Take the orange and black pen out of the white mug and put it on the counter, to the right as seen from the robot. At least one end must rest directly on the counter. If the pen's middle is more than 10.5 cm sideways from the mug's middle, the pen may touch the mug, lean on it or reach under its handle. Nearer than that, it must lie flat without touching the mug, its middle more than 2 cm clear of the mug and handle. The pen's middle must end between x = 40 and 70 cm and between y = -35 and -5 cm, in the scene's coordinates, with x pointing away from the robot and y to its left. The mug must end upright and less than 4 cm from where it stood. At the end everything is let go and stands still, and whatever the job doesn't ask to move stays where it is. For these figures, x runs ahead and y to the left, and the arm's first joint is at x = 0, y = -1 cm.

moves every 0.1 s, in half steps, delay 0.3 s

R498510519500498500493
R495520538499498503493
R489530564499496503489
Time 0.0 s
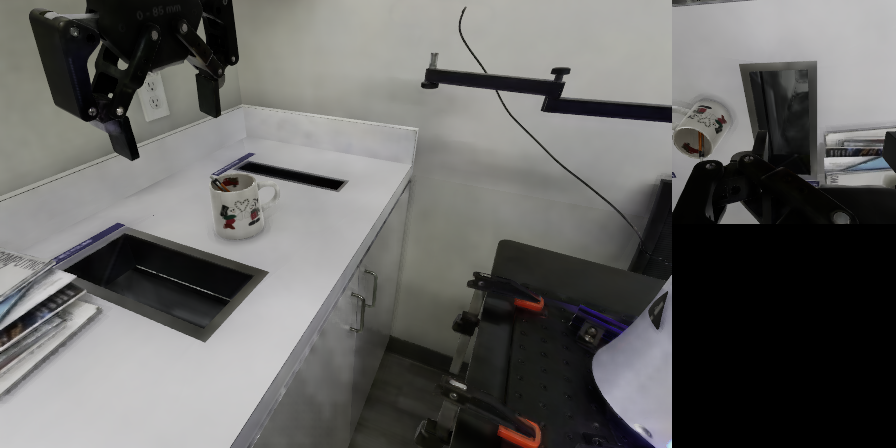C532 R467528328487597521452512413088e588425303

R487540585500492504494
R485542590500492504500
R484544593500490504494
R484542593499488507494
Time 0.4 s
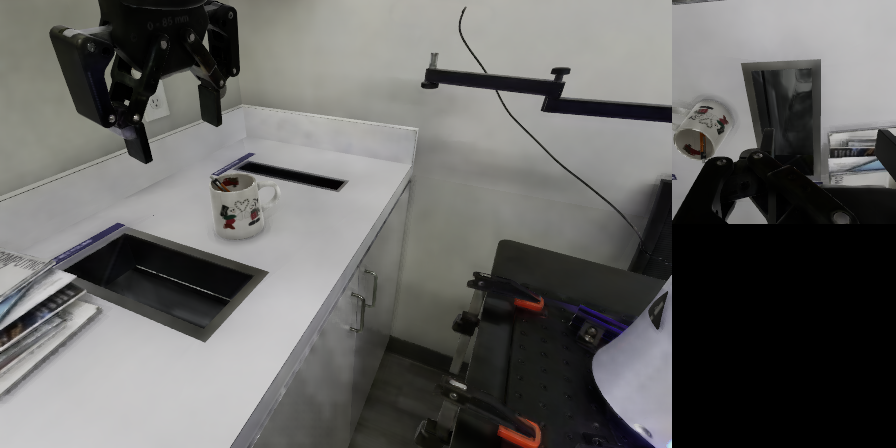C532 R467531334486597520452510413074e586425305

R483540591499488507495
R484540593499486507493
R483540591499486507493
R481538588499486507493
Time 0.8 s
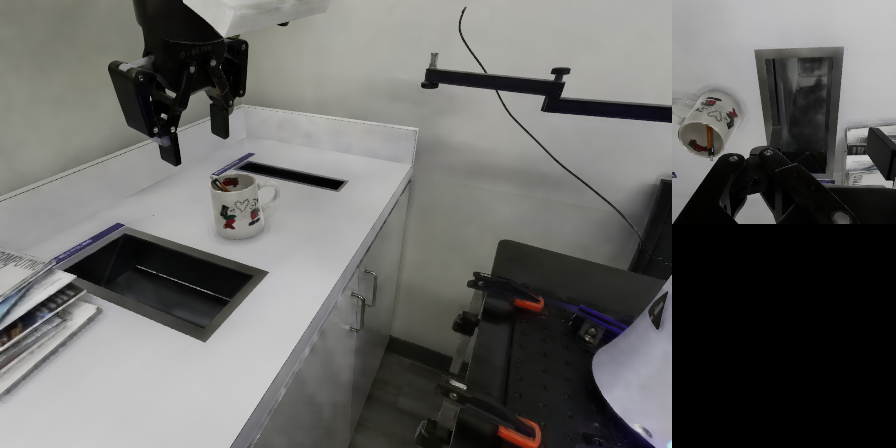C532 R465538348483597518455508411068e581426309

R479538587497488508494
R475536589496488509494
R471534590496488509500
R471536593498488510494
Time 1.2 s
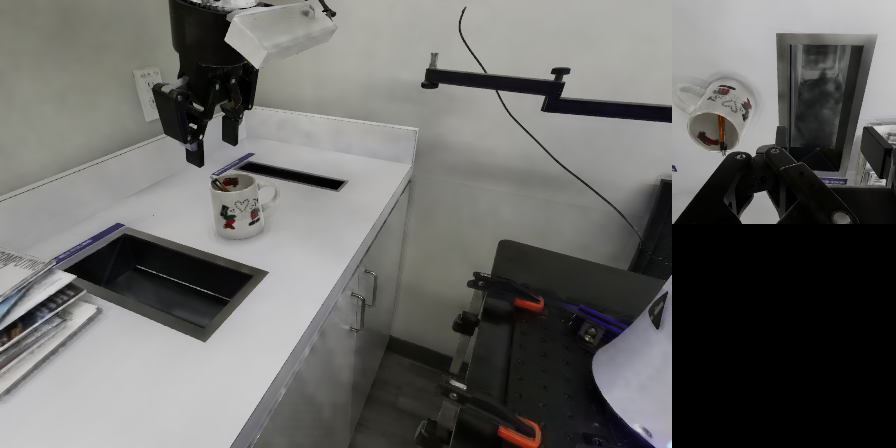C532 R465545361479596517459507409059e576427315

R470538596498488510493
R469540594498488510495
R469542594497488508493
R467544595497488508494
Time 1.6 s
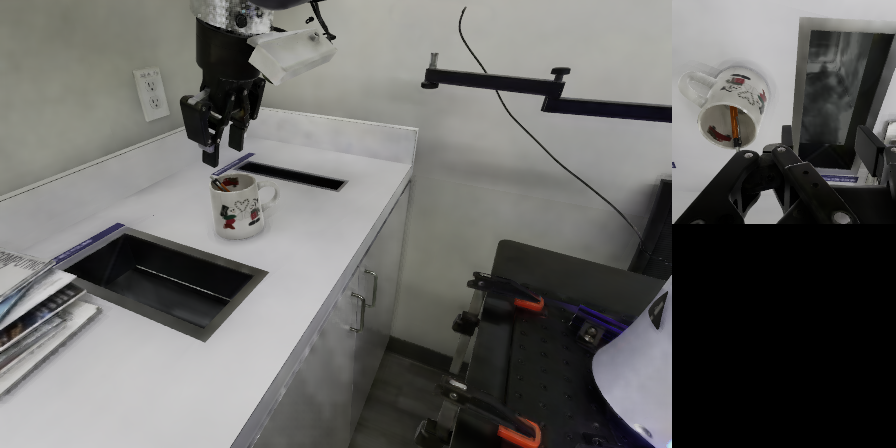C532 R463550373475596514463504407048e571430321

R465544591497488508500
R463546588500488509494
R463544581500490509493
R463540572499492507495
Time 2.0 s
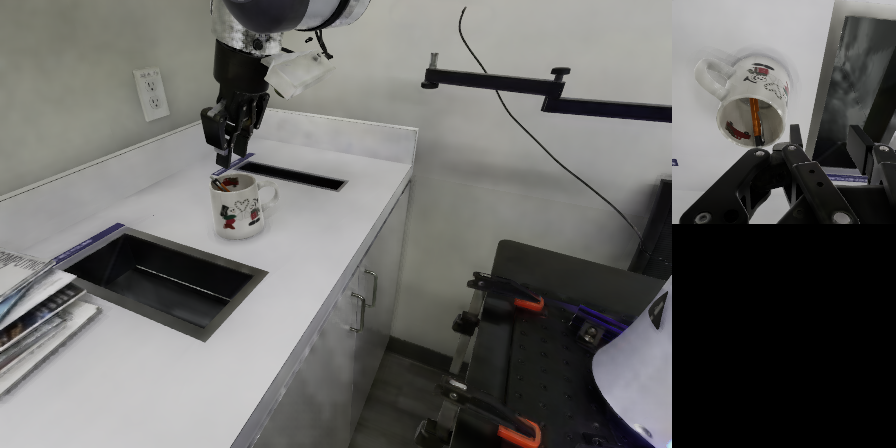C532 R462557386472595511467502405042e565434329

R466530557499494507500
R466522548499494507500
R469518540499496507500
R472514534500496504500
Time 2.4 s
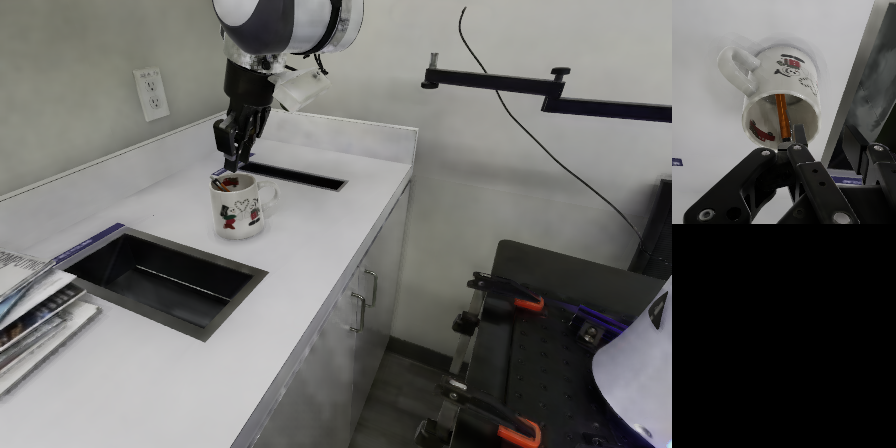C532 R460564396470595510470501405035e560439337

R475512530
R478510527
R480508528
R483508529
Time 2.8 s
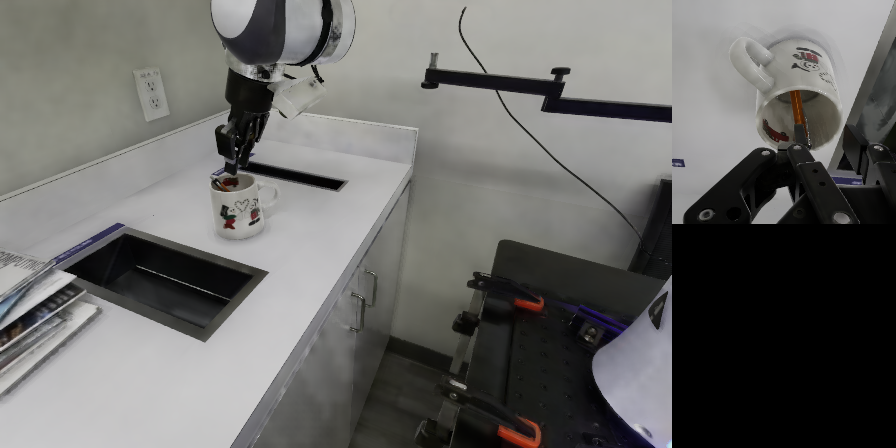C532 R458567400469595510471500404035e558442341

R483508529
R484506526
R486504521
R488500517
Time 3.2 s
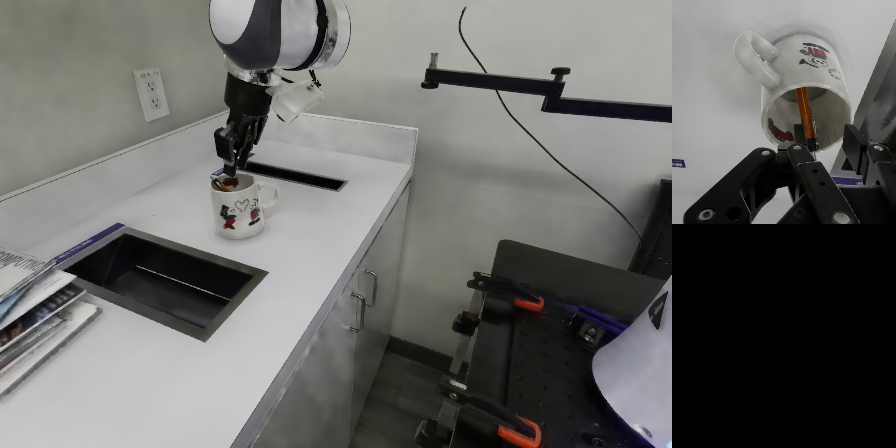C532 R457569402469595509471500404035e557444342

R489498514
R489496514
R491496513
R492498511
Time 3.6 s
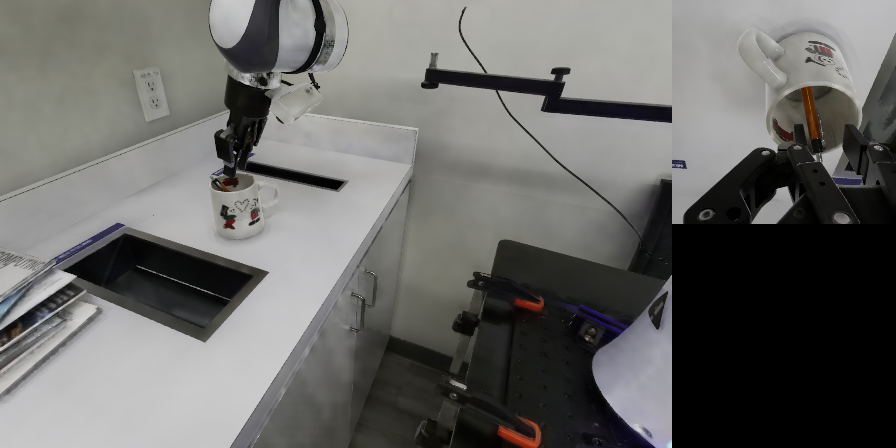C532 R457569403469595509471500404035e556445344

R494500505
R494500501
R496500497
hold
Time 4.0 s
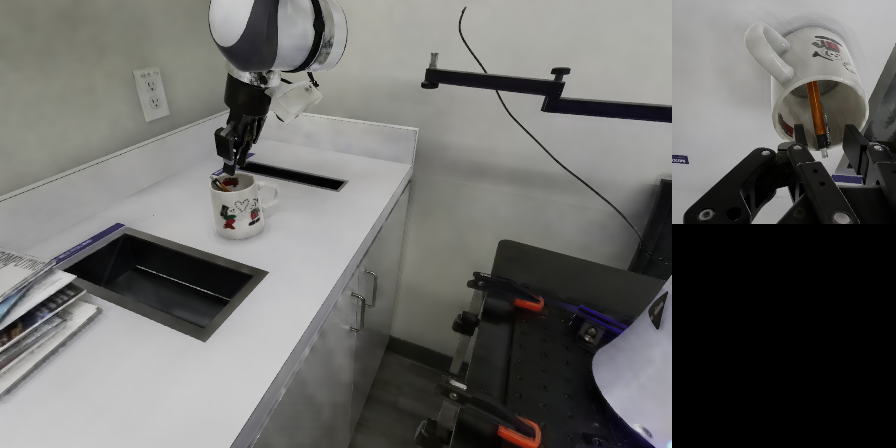C532 R456569405468594510472501404035e556445344

hold
hold
hold
hold
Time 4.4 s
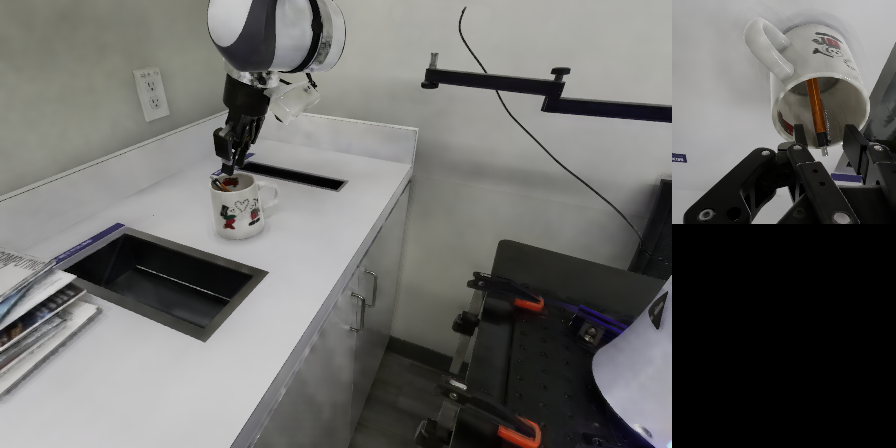C532 R455569405467594509472500404035e556445344

R500506500500494500500
R497512499500488500500
R493522499500476500500
R488528499500468500500
R485538501498468501500
R483544502497470499500
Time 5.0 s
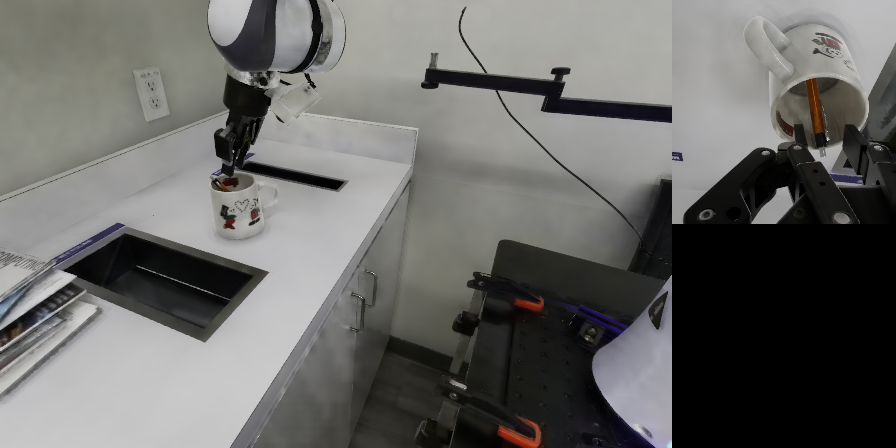C532 R455570405467594508478500403035e556446346

R487536502497480499500
R487534500497488499500
R486528498498494496500
R487524497
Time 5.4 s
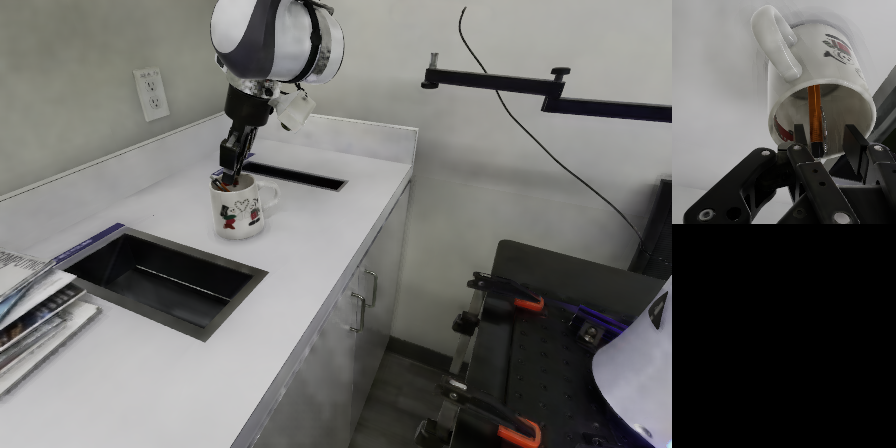C532 R454575405465594503492501400035e556450350

R487524497
R490518498
R490518498
R491520500
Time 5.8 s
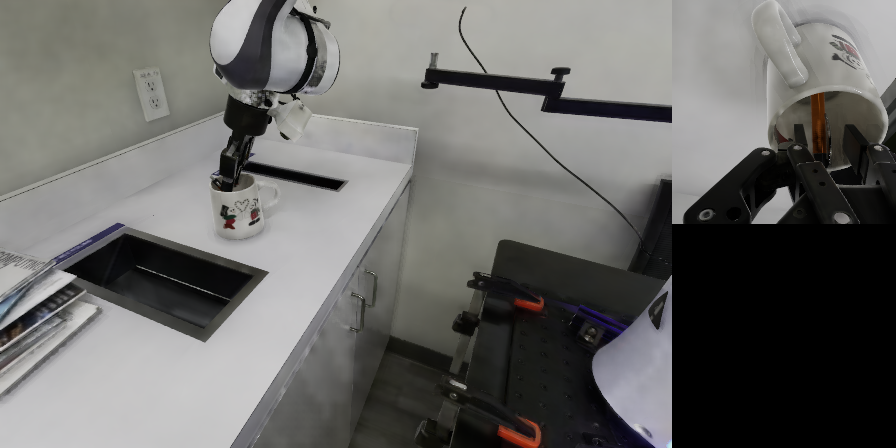C532 R452579405465594502494499400035e555453353

R491522500
R494520501
R495516503
R497510504
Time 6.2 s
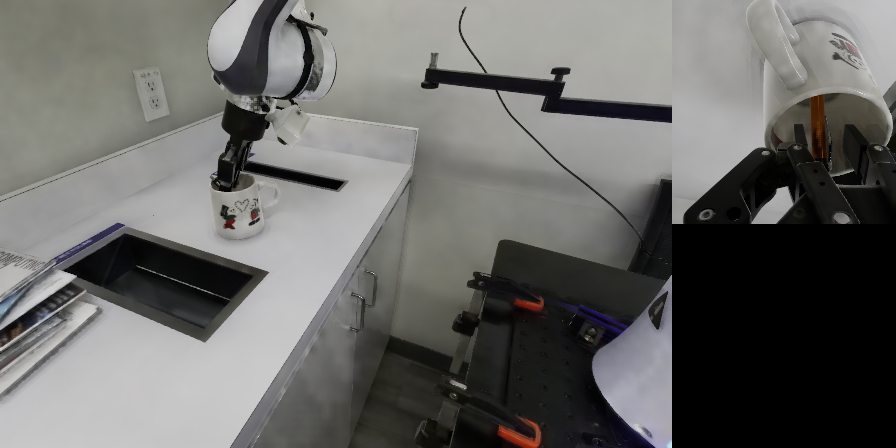C532 R451581405465594501494498400035e554454354

R497506504
R497504504
R499504503
R500506504
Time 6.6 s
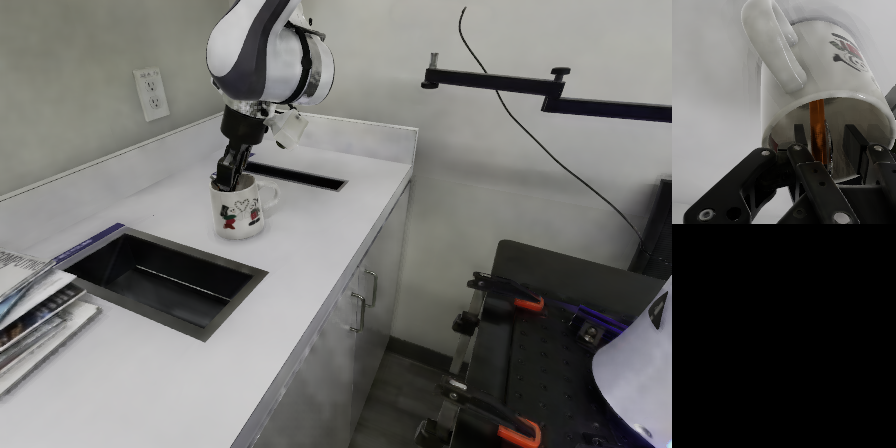C532 R451582404465594500494498400035e553455354

R502504504
R502504504
hold
hold
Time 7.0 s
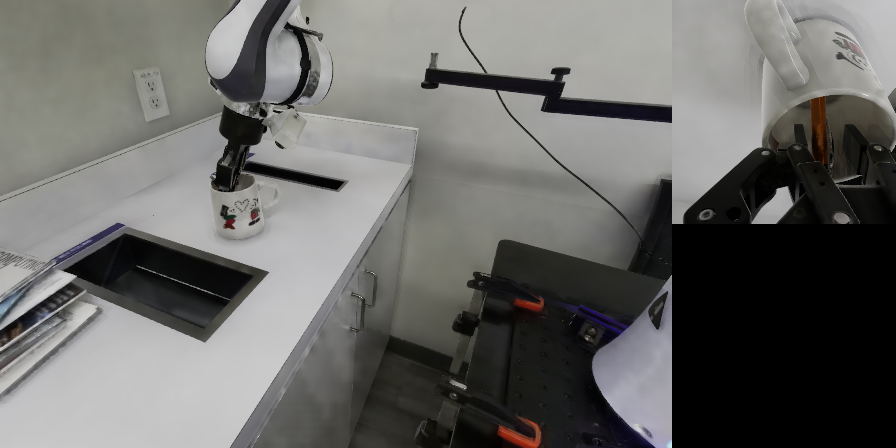C532 R450583405466594501496500400035e552456354

hold
hold
hold
R501498497498500501465
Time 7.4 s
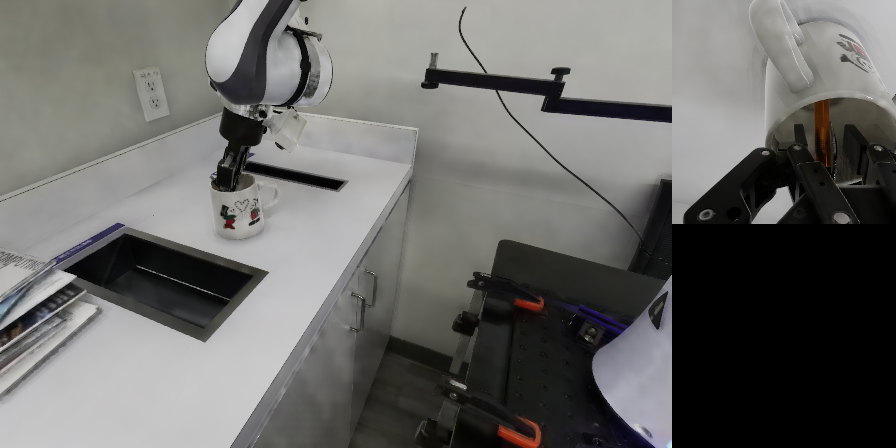C532 R450583405466594502495500400035e552456354

R501498497498498501465
R501498497498498501469
R501498497498498501479
R501498497498498501484
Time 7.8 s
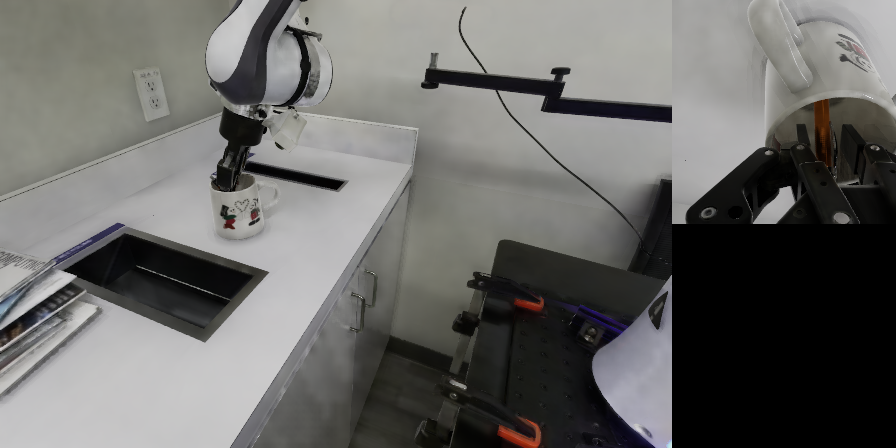C532 R450583405466594502495500400022e552456354

R501498497498498501484
R501498497498498501485
hold
hold
hold
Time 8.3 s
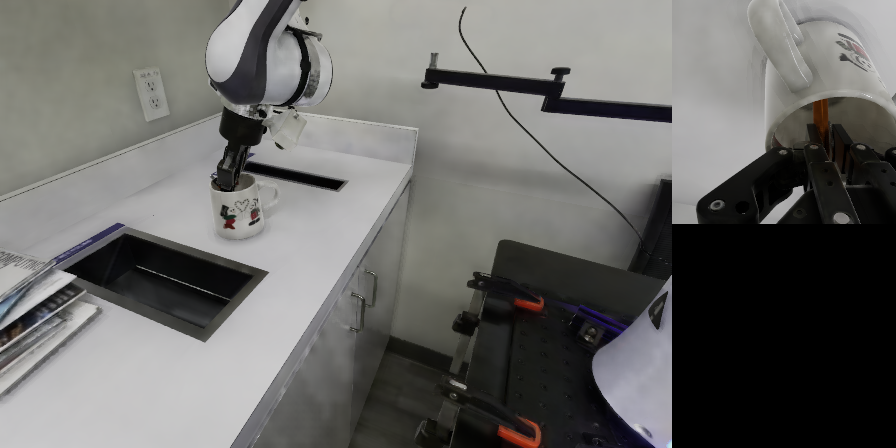C532 R450583405466594502495500400015e552456354

hold
R501492497
R499482498
R495466498
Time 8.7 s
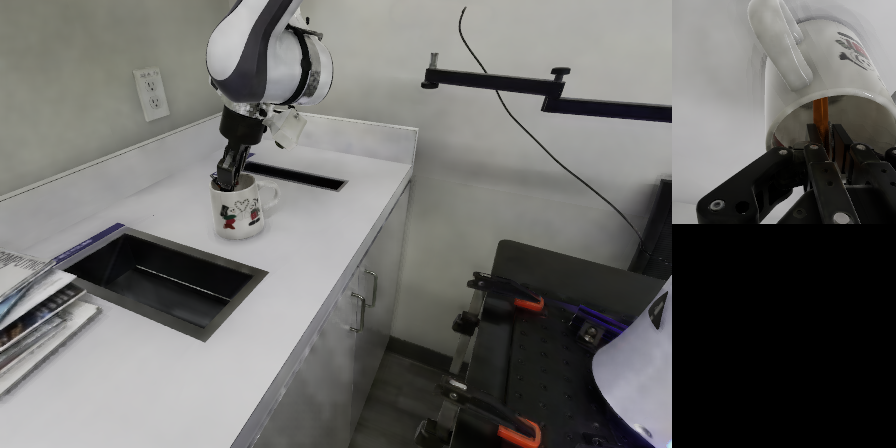C532 R450583405466594501495499400015e552456355

R491450500
R487422500
R484402499
R486376503
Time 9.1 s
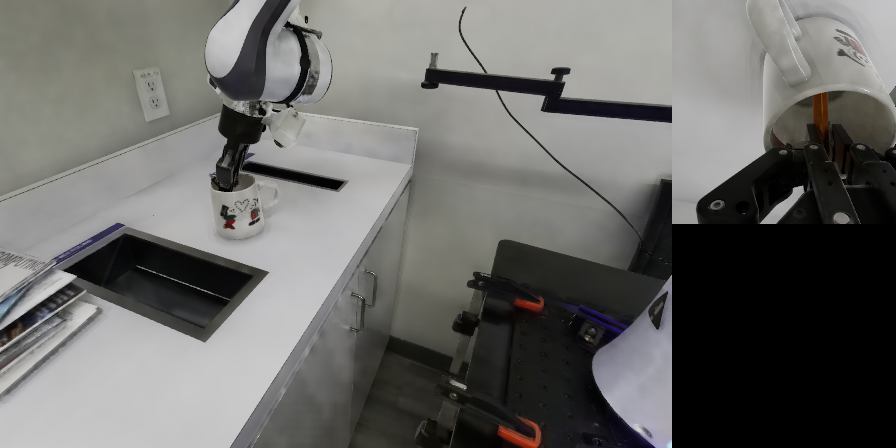C532 R450581405466594501496499400015e553455354

R487358506
R520380517499506494490
R551408526499508489490
R564442526498508487490
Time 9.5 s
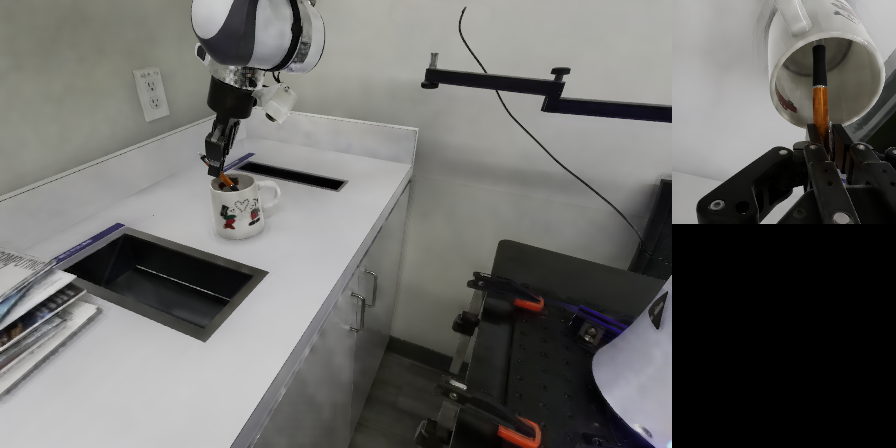C532 R446569406465594501498500400015e555451351

R577484529499508480490
R583516528498506474490
R587534530501506470490
R583544532502506468490
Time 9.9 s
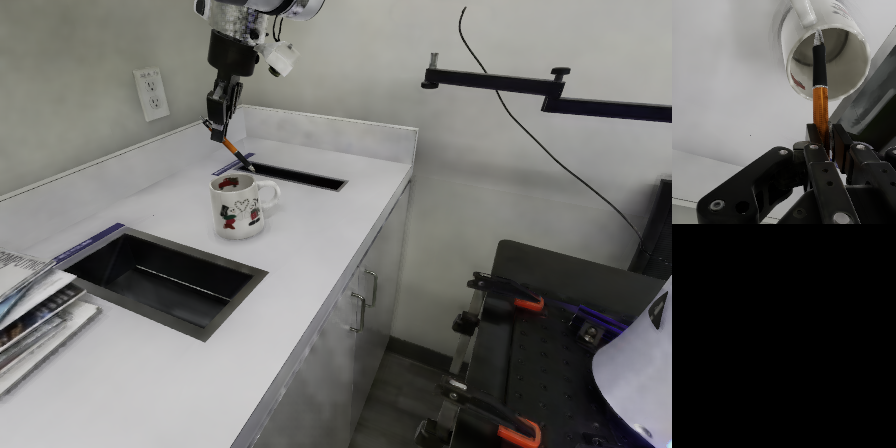C532 R452555410470596500498499400015e559445348

R580548534502508468490
R572552533502508468490
R564558535504508467490
R559560538504506467490
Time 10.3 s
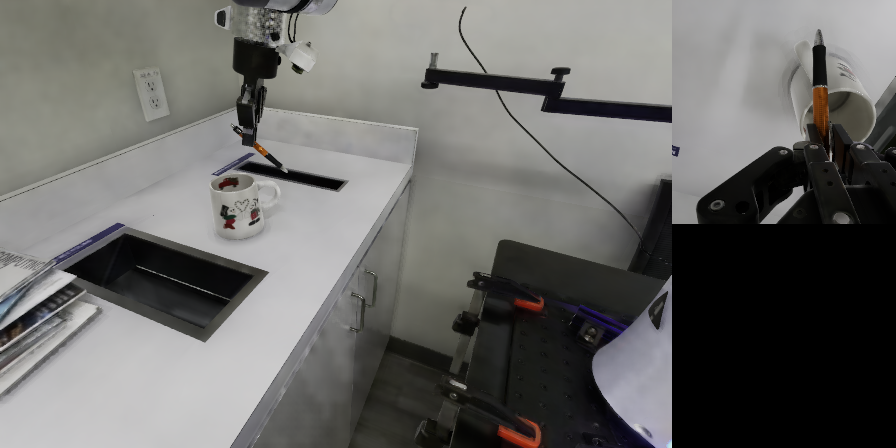C532 R466561414485599498498498400015e560446349

R555562539504506467490
R552564541504506467490
R551566544505508466490
R549566545505508466490
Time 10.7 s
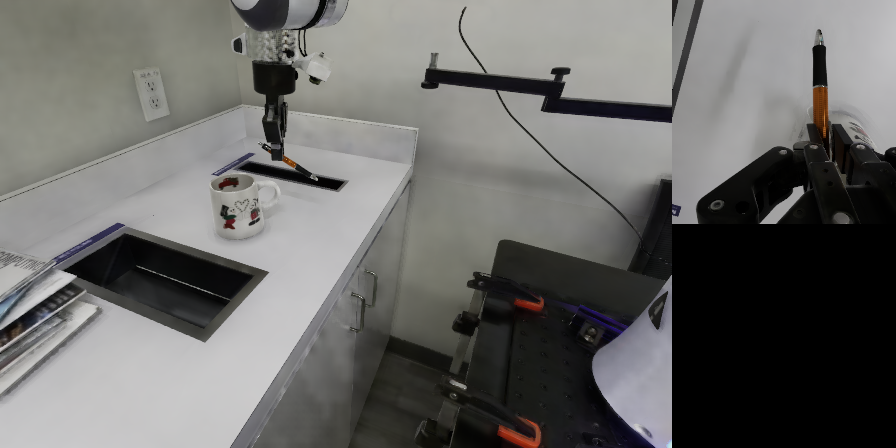C532 R478570417501600497498497400015e558449351

R546568546506506463490
R540570549506506463490
R533566548507506465490
R515546539507506474490
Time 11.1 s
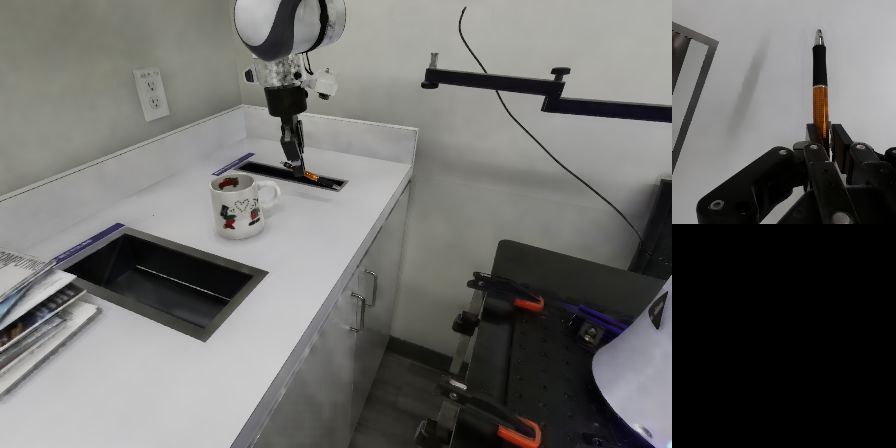C532 R488581422518598496498496400015e554456355

R508540538509506478490
R505534536508506480490
R505530536510504479490
R503526532510504484490
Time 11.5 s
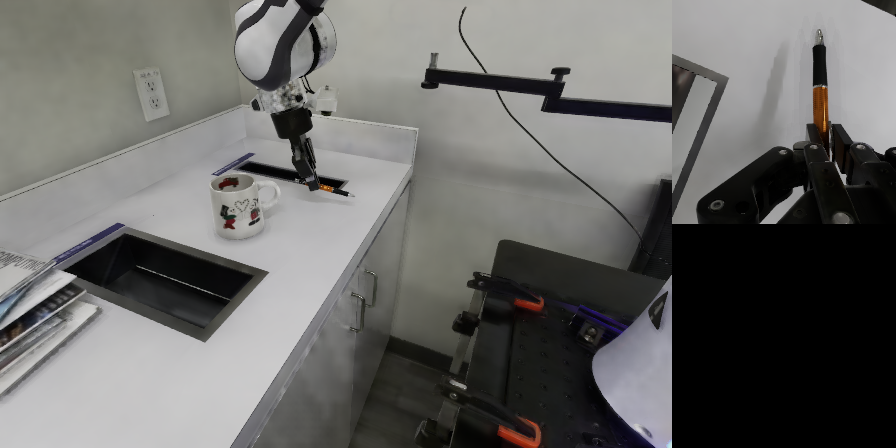C532 R494590426531595495497495400015e549465359

R498524528510504488490
R496520524509504491490
R496516524510506493490
R498512523510504493490
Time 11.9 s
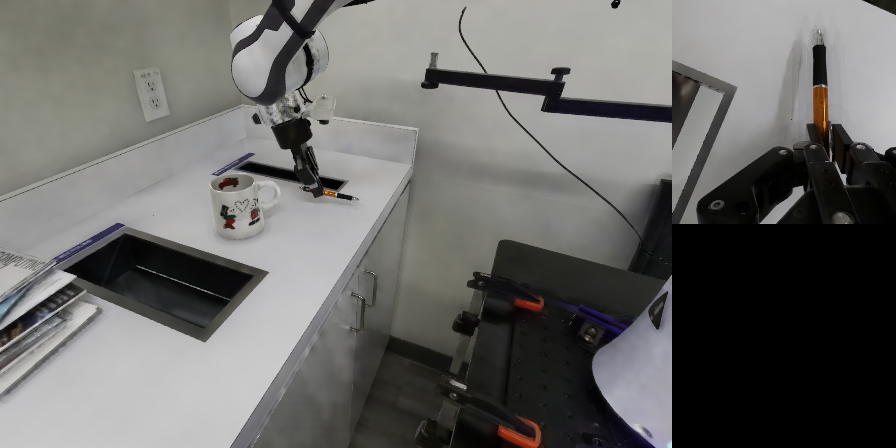C532 R495595428537593495497495400015e546471361

R496506520511504495490
R496508518511504495490
R495508516511504495490
R495508516511504495490
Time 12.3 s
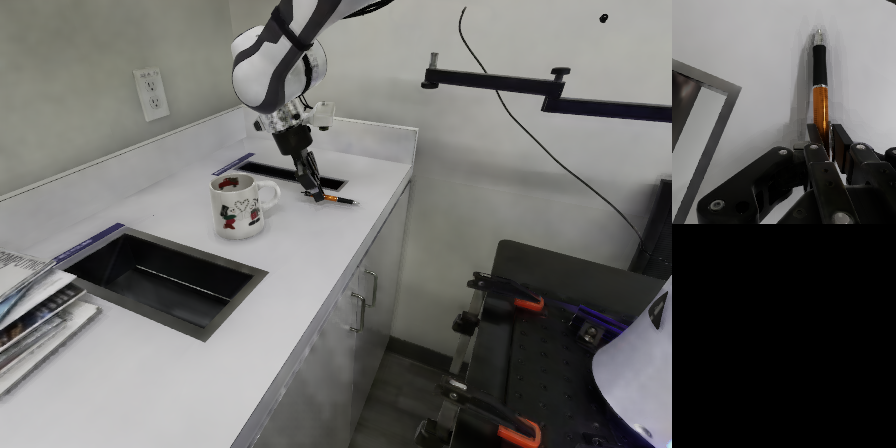C532 R496598430538592494497495400015e545474362

R495506516511504495490
R496506515511504495490
R496506515510504497490
R496504515510504497490
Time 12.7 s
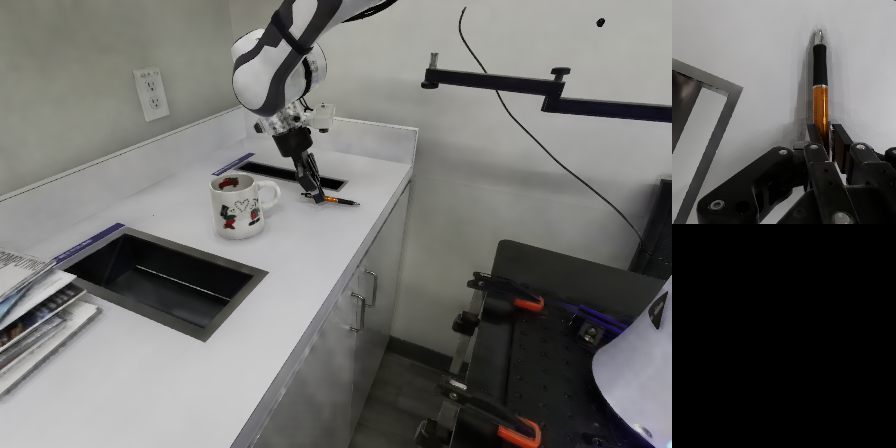C532 R496599430539592494497495400015e545475362

R496504513510504497490
R496504513510504497490
R493504513510502497490
R491502509508502498490
R492502506
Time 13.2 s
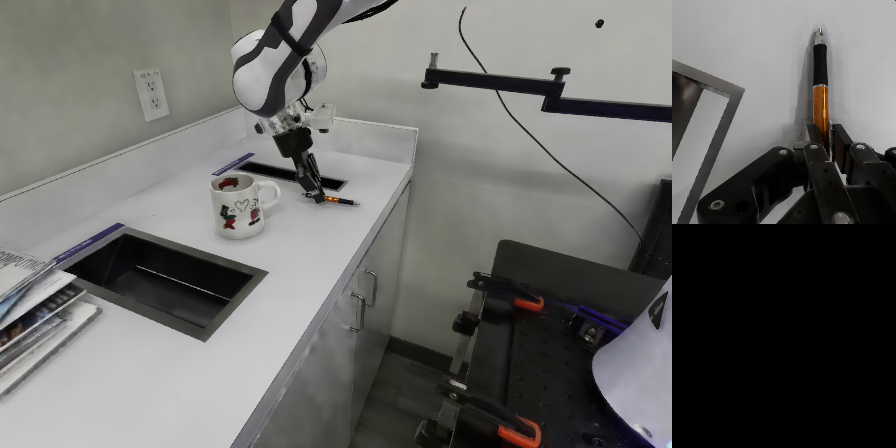C532 R496599430539592495496497400015e544475362

R496500504
R497500504
hold
hold
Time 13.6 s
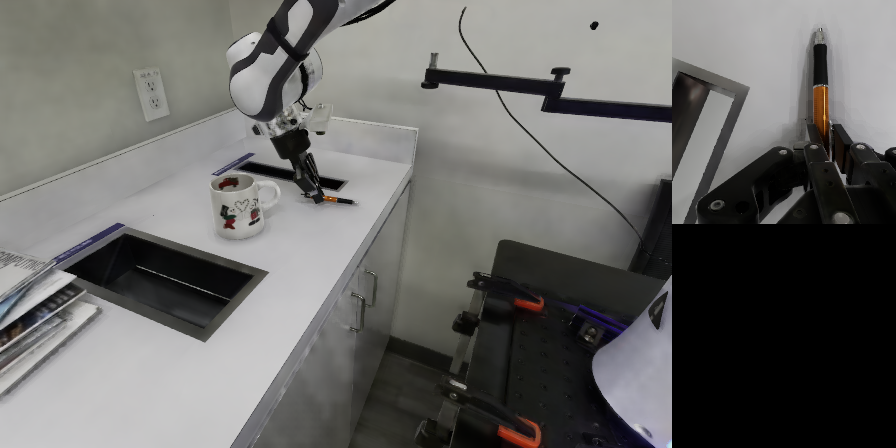C532 R495599431541591498495500400015e543476362

hold
hold
R502500499498500501518
R502500499498500501518
R502500499498500501517
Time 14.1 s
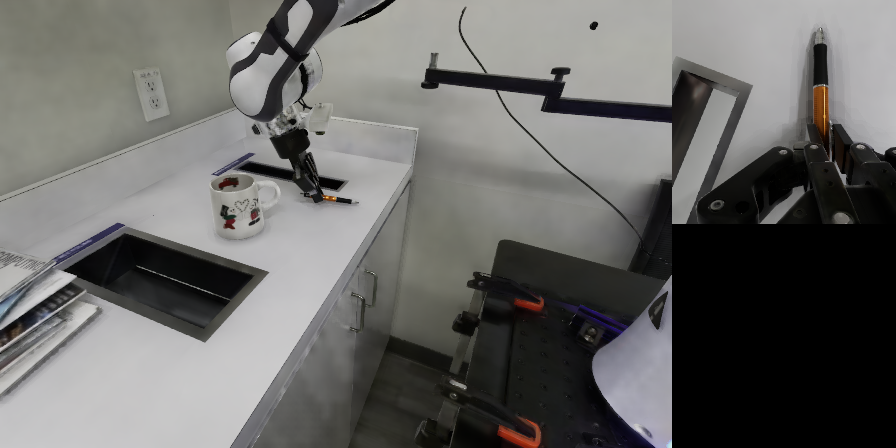C532 R495599432540592498495500400015e543476362

R502500499498500501509
hold
hold
hold
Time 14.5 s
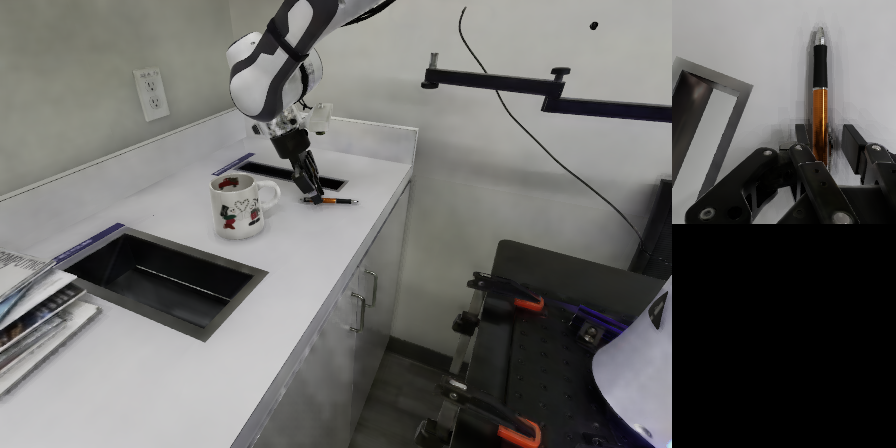C532 R495599432540592498495501400033e543476362

hold
R498500496
R498500496
R498500496
R498486496498498501510
R501472497498498501510
R501444497498500501522
R504416498499500498515
R506402495497500499528
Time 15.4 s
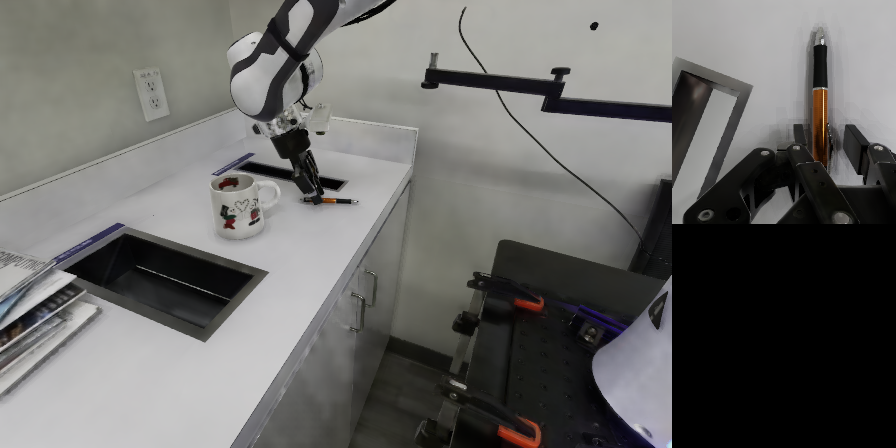C532 R495599432540592498495500400043e543475362

R508398489496498497518
R511414486496498497530
R515434481496500496524
R518458478494500496514
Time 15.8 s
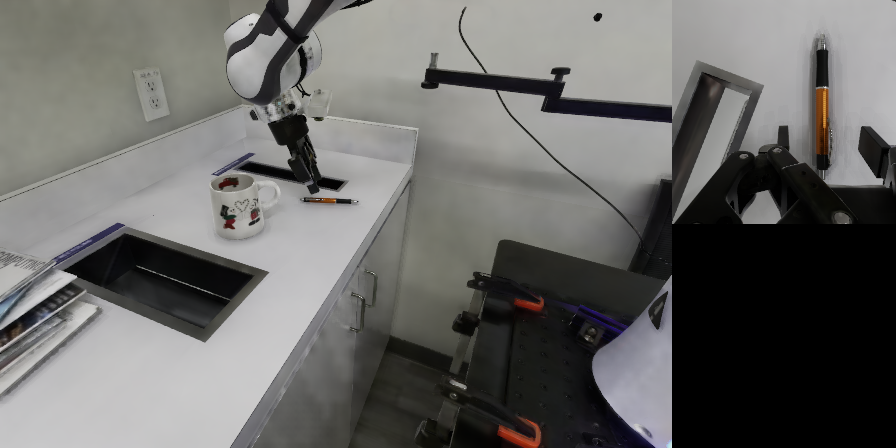C532 R494589434539592500495502400065e545472360

R518476478494500496505
R518486478494500496500
R516488479494500496500
R516488479494500496500
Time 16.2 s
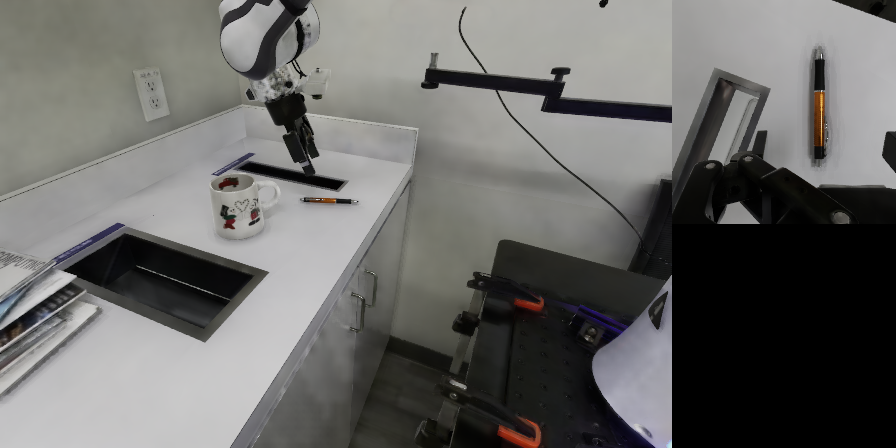C532 R493582434539592500495502400088e546468359

R515486481494500496500
R512488483
R508488489
R505492493
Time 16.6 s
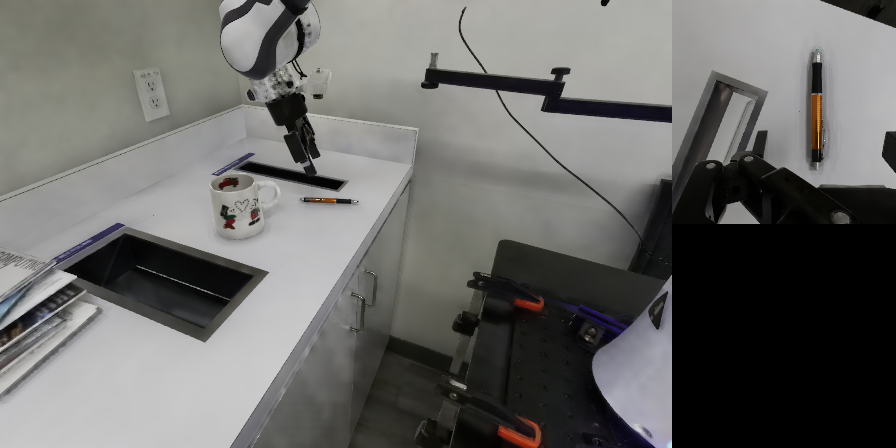C532 R494582433540592499495501400088e546468359

R503498496
hold
hold
R499504503
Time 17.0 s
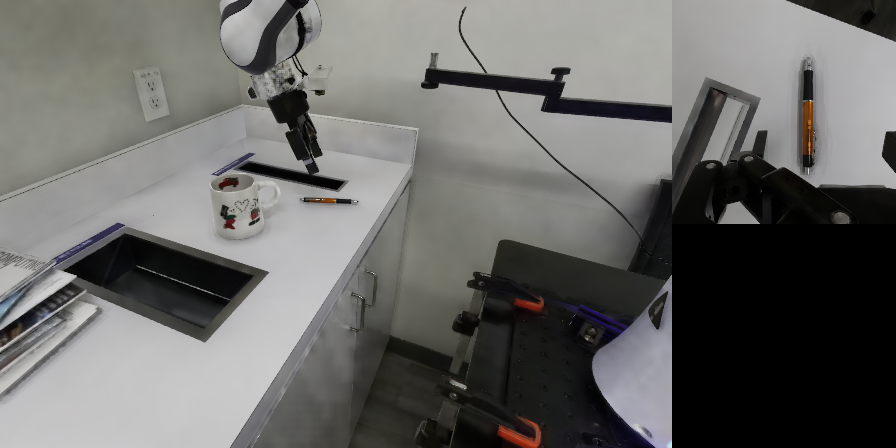C532 R495580432540591497495499400088e546466358

R497502504
R497502504
R497502504
R497502504
R497502504
R497502504
R497502504
R497502504
R497502504
R497502504
R497502504
R497502504
R497502504
R497502504
R497502504
R497502504
R497502504
R496502502
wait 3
